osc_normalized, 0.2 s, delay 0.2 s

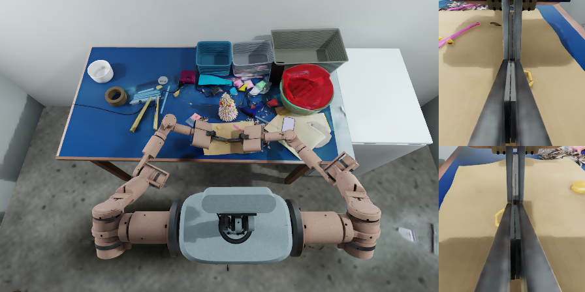R 476 -7 19, 8 91 -40, 100 -8 1, 0. L 480 27 21, -9 -91 -40, -100 9 1, 0. Camera -28 33 1186, 37 2 -93, 0 -100 -2

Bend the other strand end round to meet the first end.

[-0.005, -0.024, 0.042, 0.000, 0.000, 0.000, 1.00, 0.004, -0.002, 0.053, 0.000, 0.000, 0.000, 1.00]
